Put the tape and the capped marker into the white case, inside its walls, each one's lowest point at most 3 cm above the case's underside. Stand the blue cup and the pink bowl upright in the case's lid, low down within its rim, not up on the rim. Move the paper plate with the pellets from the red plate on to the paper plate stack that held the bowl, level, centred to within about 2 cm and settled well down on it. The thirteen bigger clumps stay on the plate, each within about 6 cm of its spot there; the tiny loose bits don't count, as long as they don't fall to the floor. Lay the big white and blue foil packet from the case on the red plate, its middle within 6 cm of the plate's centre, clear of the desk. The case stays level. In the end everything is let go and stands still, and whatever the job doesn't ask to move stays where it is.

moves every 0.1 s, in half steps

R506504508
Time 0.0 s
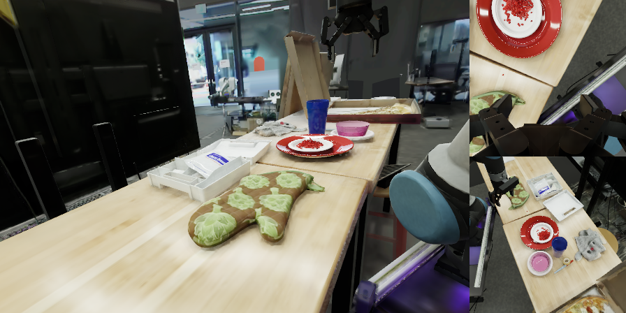C520 R570503406502600496598497480085

R512510516
R529522536502502503500
R543534550502504506500
R564550574502506509500
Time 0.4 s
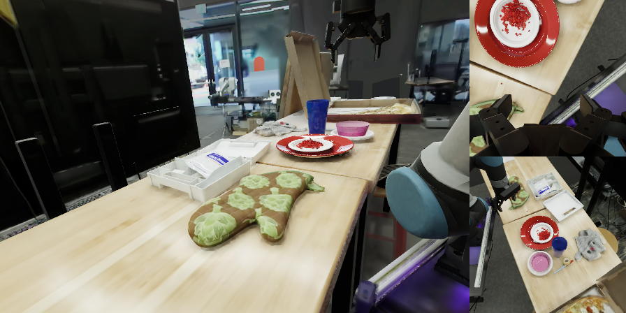C520 R576506413499600498598500478085

R574560587502506509500
R581566599503508510500
R581568599503508510500
R582568601503508510460
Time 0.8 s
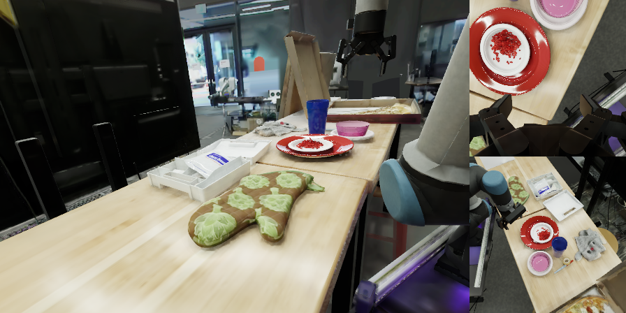C520 R590517431493600501596507474085

R584570599503506510460
R584568599503506510460
R583568598502506512463
R581568599502508512479
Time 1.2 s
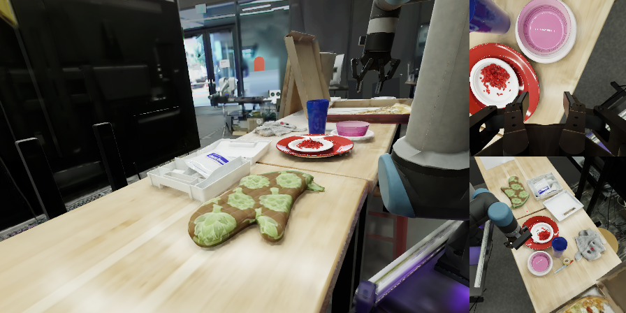C520 R606528450487599504595513470039

R582568601503508510487
R576574593503506510500
R571580586502504509500
R548586557501504507500
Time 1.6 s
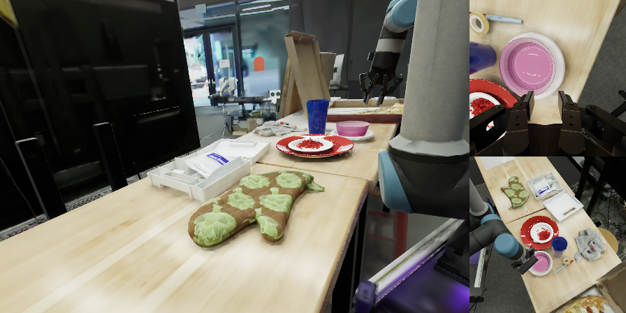C520 R619541466482598507592519467032

R530588535
R510568510
R505550503
R499524496
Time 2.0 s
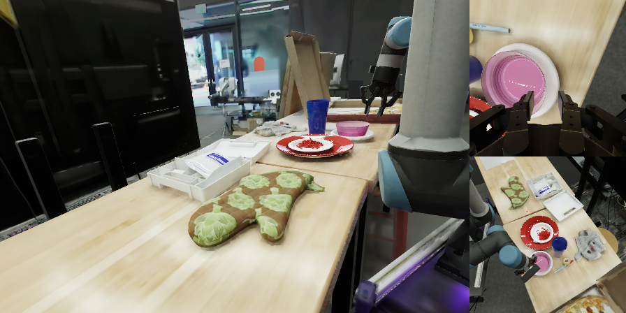C520 R622551469481598508592520467032

R499516496
R498508497
R498508497
R498508497
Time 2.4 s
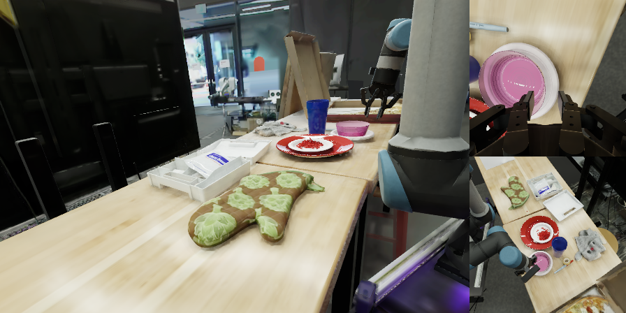C520 R621552469481598507592520466032

R499506498
R499504498
hold
hold
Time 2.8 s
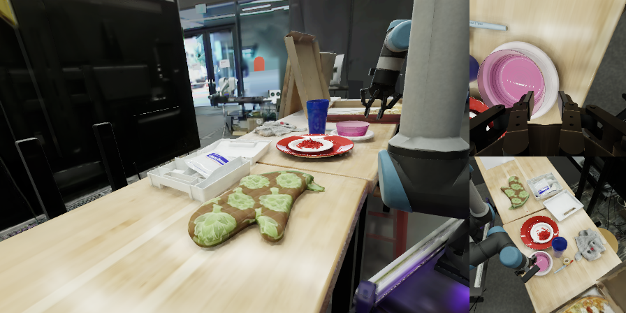C520 R621553469481598507592520466032

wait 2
R498508501
R497516505
R492536509
R487548510
R488546507
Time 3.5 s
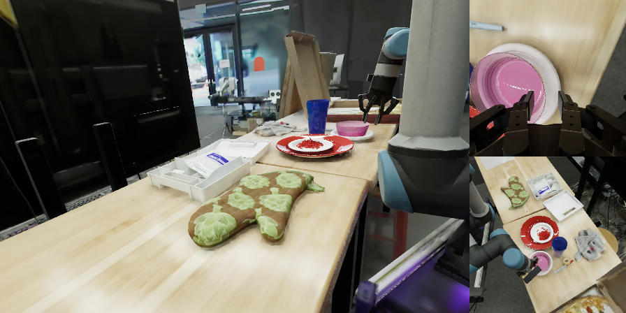C520 R620559470481598507592520466032

R490534503
R496516501
R497508500
hold
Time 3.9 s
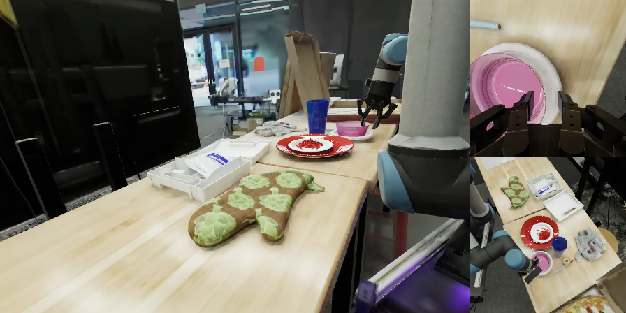C520 R620562471481598507592520466032

hold
R497500500501500502468
R497500500501500502468
R498500501500500500469
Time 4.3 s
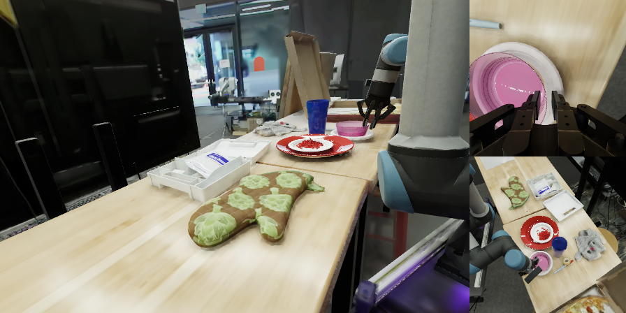C520 R619562471480598507592521466010

R501498502500500500484
hold
hold
R502488499
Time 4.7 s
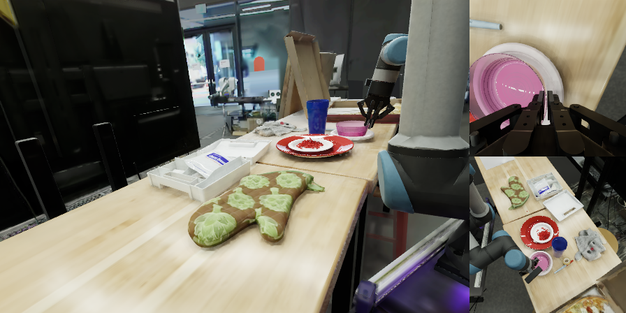C520 R619562471480598507592521466004

R502478499
R496452495
R491432492
R469432474
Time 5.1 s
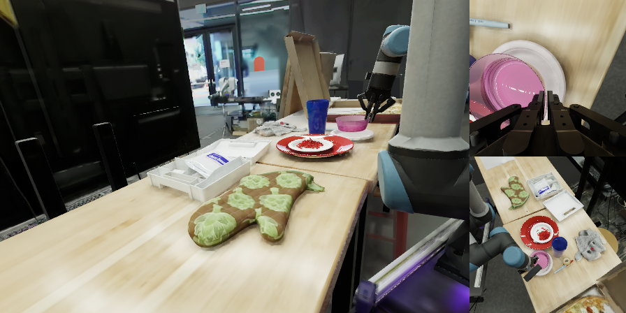C520 R618555469480598507592521466004

R446448458
R413474436
R393486426
R374496429
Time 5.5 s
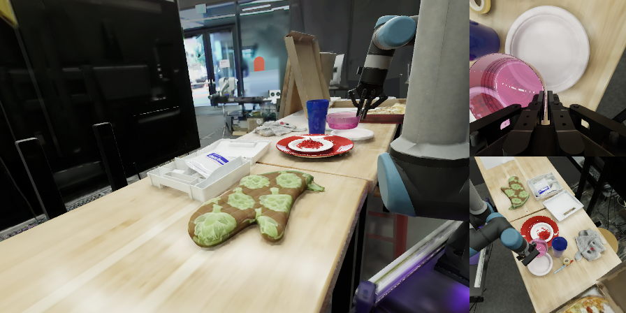C520 R603550458480598507592521466004

R367494442
R358494459
R354494470
R355496478
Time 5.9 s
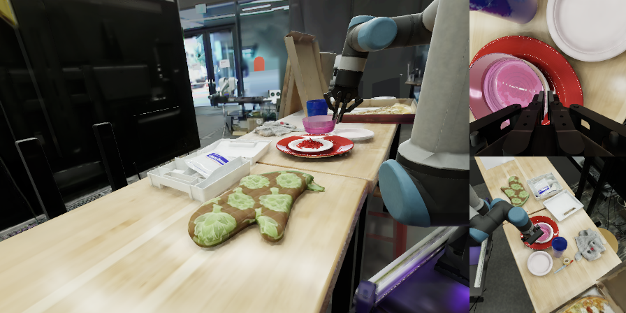C520 R577550451480598507592521466004

R355496478
R353496479
R353496482
R353496482
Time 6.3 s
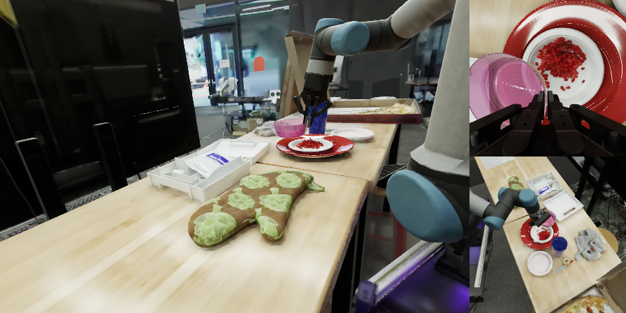C520 R551549447480598507592521466004

R354496480
R353494482
R353494482
R362496484
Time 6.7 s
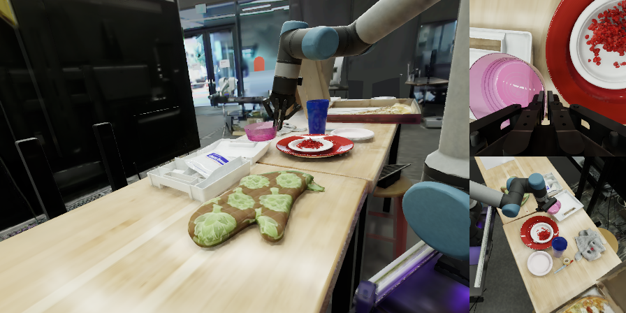C520 R525549443480598507592521466004

R374498485
R407518489
R434536494
R468542498
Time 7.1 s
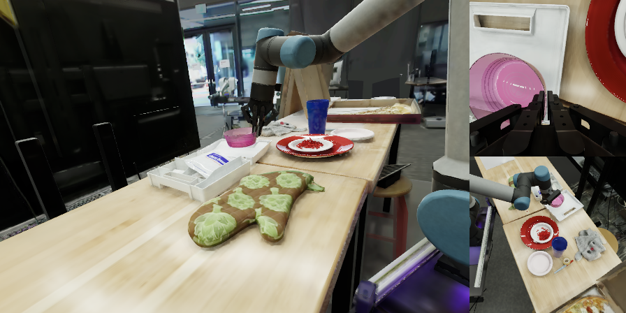C520 R509553441480598507592521466004

R484534500
R497520500
R499510498
hold
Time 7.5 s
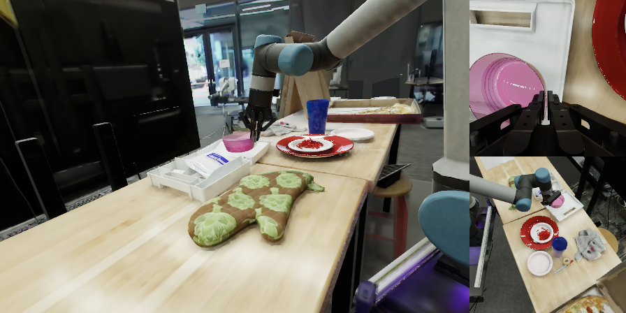C520 R508556441480598507592521466004

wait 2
R505512496
R511524494
R511534494
R506534498
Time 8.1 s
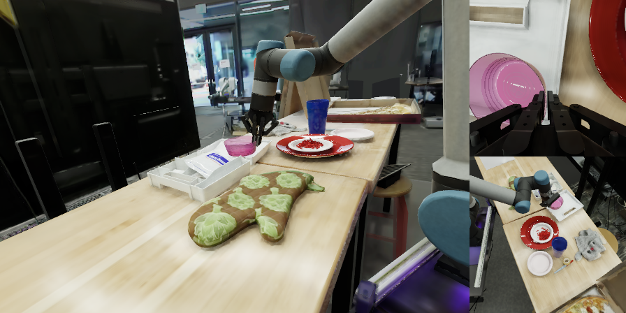C520 R509560440480598507592521466004

R503522500
R501510502
R501500502500500500518
R501500502500500500518
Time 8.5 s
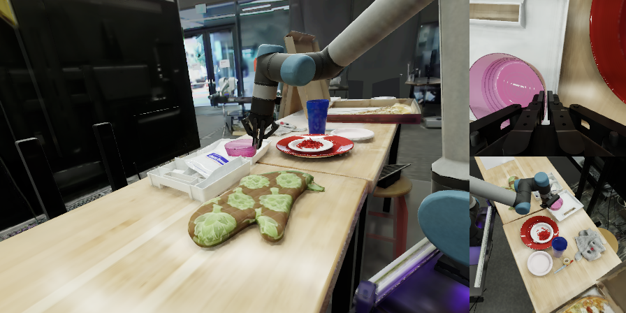C520 R509562440480598507592521466009

R501498502500500500518
R501498502500500500507
hold
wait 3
R503488500
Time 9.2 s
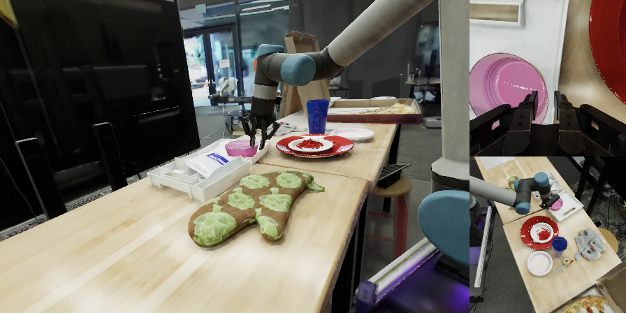C520 R509563440480598507592521466022

R504478499
R516458498
R524446499500498503500
R557454504502496509500
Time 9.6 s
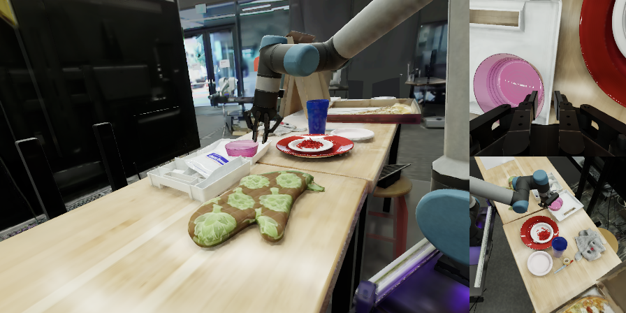C520 R513556440480598506592521467022

R579472509504494515500
R614488515506494521500
R626492517507492522500
R640496519507492525500
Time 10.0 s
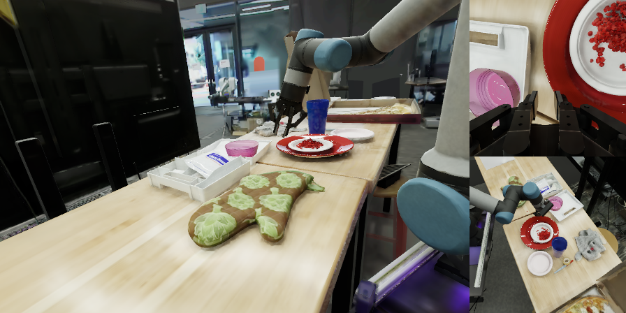C520 R530554442469595508590532471022

R639496517507490525500
R640496516507490525500
R642496515509490524500
R639498515507492522500
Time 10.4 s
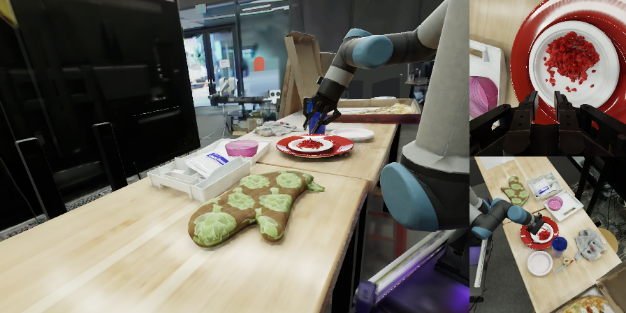C520 R559553446453588510585548479022

R636500514507492522500
R610518507505494516500
R588532499504496512500
R551536493
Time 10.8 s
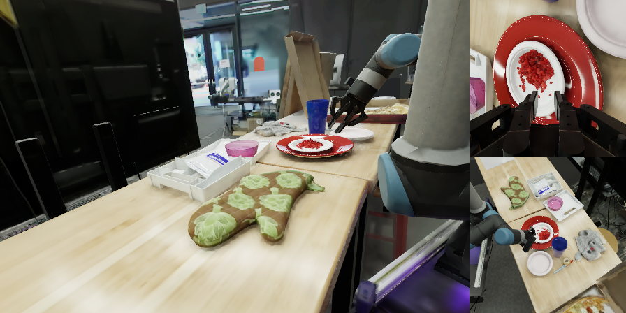C520 R578556447444582511581557484022

R532530495
R509518495
R505510496
R499504496
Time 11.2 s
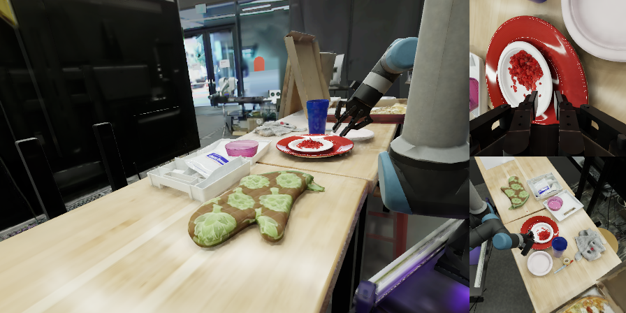C520 R581559447444582511580557484022

R500504497
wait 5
R493510501
R485520504
R477536506
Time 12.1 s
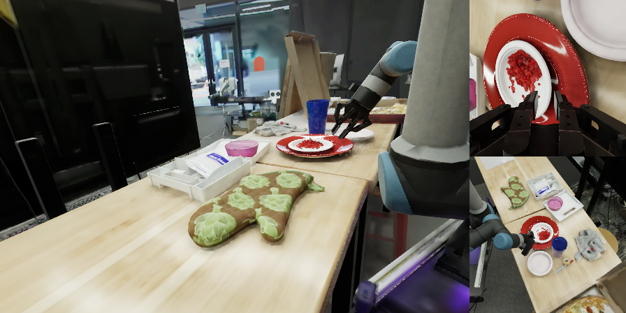C520 R579561447444582511580557484022

R471544508
R472536504
R477522503
R486506501
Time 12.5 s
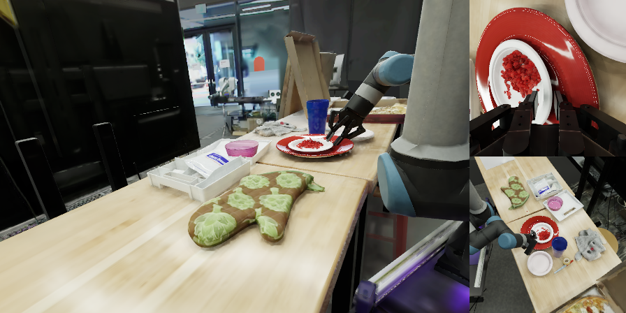C520 R576566448444582511580557484022

R491504502
R496500498
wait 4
R498498501501500504500
R498498501502500509500
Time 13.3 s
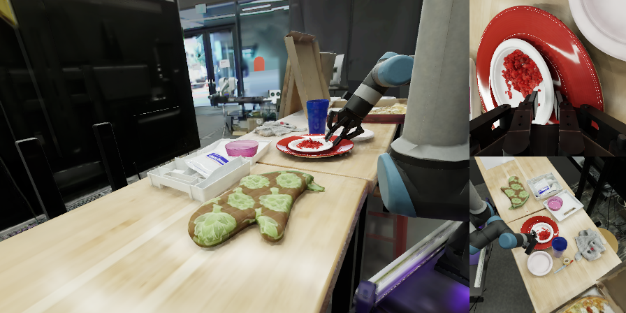C520 R575567448443581512580558484022

R496494501504500518500
R494492499506500526500
R493484501507500538500
R494480502508500545500
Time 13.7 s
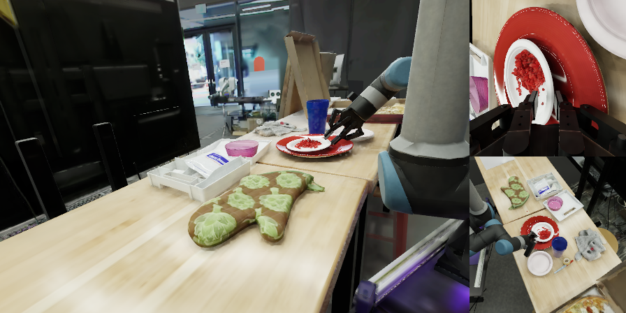C520 R573564448429569514568572487022

R497480502508500542500
R498484501507502535500
R502486499506502526478
R504488499504500525478
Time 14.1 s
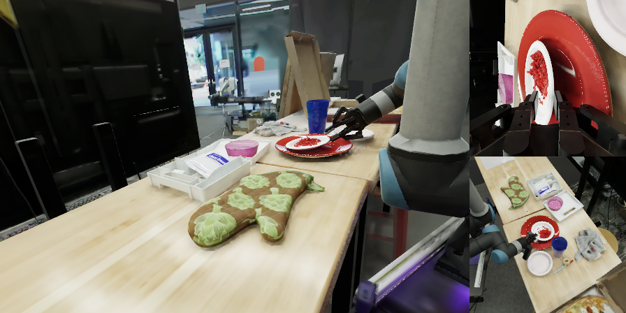C520 R573561448416552517551586490014

R506482498505500532479
R506476501508500539493
R504466502510502541495
R505460503510500538500
